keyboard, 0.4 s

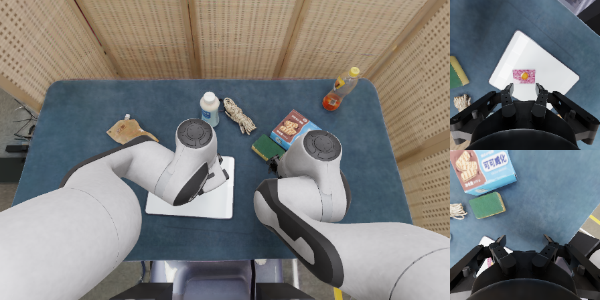R 190 743 172, 0 100 0, 51 1 -86, 85. L -53 762 205, -2 100 1, -86 -1 -51, 52. Camera 877, 3 93 36, 100 -3 0

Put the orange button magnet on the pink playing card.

L> s1
